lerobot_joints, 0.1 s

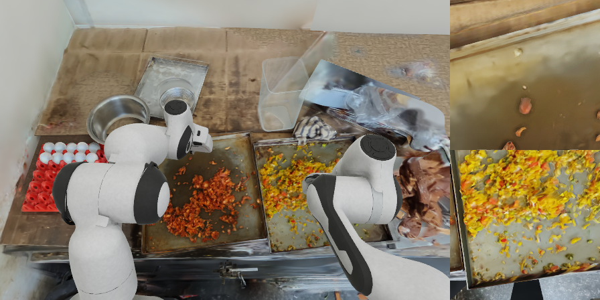R joints 0 -40 0 -158 1 119 45, 330 -267 319, 1 1 -100, 0 -100 -1, 78. L joints -4 27 -4 -121 2 148 42, 575 197 96, 1 -1 -100, -10 -99 1, 25. Camera 2 20 1164, 48 3 -88, 4 -100 -1
{"right_j1.pos": -0.1, "right_j2.pos": -39.6, "right_j3.pos": 0.0, "right_j4.pos": -157.9, "right_j5.pos": 0.9, "right_j6.pos": 119.0, "right_j7.pos": 44.7, "right_grip.pos": 100, "left_j1.pos": -3.6, "left_j2.pos": 27.1, "left_j3.pos": -3.8, "left_j4.pos": -120.9, "left_j5.pos": 2.2, "left_j6.pos": 148.2, "left_j7.pos": 42.4, "left_grip.pos": 32}

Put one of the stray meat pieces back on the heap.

{"right_j1.pos": -0.1, "right_j2.pos": -39.6, "right_j3.pos": 0.0, "right_j4.pos": -157.9, "right_j5.pos": 0.9, "right_j6.pos": 119.0, "right_j7.pos": 44.7, "right_grip.pos": 100, "left_j1.pos": -3.8, "left_j2.pos": 28.0, "left_j3.pos": -3.6, "left_j4.pos": -120.0, "left_j5.pos": 3.0, "left_j6.pos": 147.8, "left_j7.pos": 41.3, "left_grip.pos": 39}
